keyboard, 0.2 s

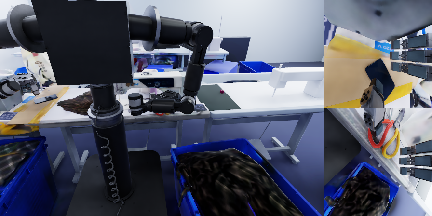R 17 601 1031, -1 100 4, -98 -1 -17, 85, tips -110 -52 139, -138 -147 136, -113 -168 136, -88 -186 128. L -942 546 1190, 0 100 3, -77 -2 64, 49, tips -110 62 134, -112 118 134, -87 136 134, -65 157 127. Camera 621, 0 49 87, 100 0 0

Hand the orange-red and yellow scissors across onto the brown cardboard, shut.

R> d3 w2 q1 index 0 -1 0 middle -1 -1 0 ring -1 -1 0 L> x1
